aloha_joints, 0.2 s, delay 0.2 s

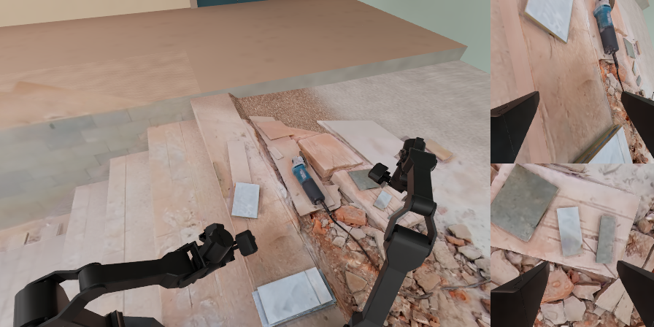R joints -26 131 123 -63 6 19, 461 -551 112, 24 -24 -94, -72 -69 -1, 69. L joints -57 87 43 6 -14 -67, 257 -18 104, 62 -51 -60, 3 -75 66, 86. Camera -84 -51 828, 69 3 -73, 4 -100 -1
[-0.996, 1.525, 0.757, 0.103, -0.250, -1.165, 1.00, -0.452, 2.288, 2.148, -1.096, 0.112, 0.338, 0.80]

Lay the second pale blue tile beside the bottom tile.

[-1.302, 1.629, 0.592, 0.367, -0.314, -1.532, 1.00, -0.452, 2.288, 2.148, -1.096, 0.112, 0.338, 0.81]
